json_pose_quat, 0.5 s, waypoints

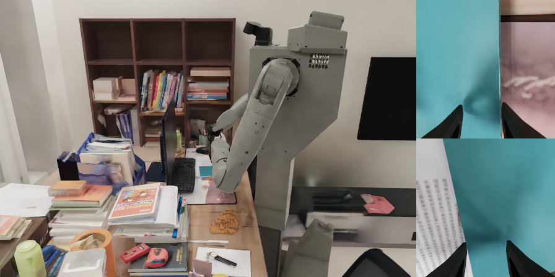R 418 -225 35, -11 28 -95, -37 88 30, 40. L 351 -120 34, 10 -31 -95, -37 87 -32, 38. Camera -221 1412 849, 36 -87 -34, -92 -38 0
{"right": {"position": [0.418, -0.225, 0.035], "rotation": [0.026, 0.194, -0.969, -0.148], "gripper": 0.040}, "left": {"position": [0.351, -0.120, 0.034], "rotation": [0.017, -0.193, 0.967, -0.164], "gripper": 0.038}}

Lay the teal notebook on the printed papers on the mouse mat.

{"right": {"position": [0.418, -0.237, 0.032], "rotation": [0.028, 0.190, -0.971, -0.145], "gripper": 0.039}, "left": {"position": [0.351, -0.102, 0.031], "rotation": [0.025, -0.193, 0.969, -0.153]}}
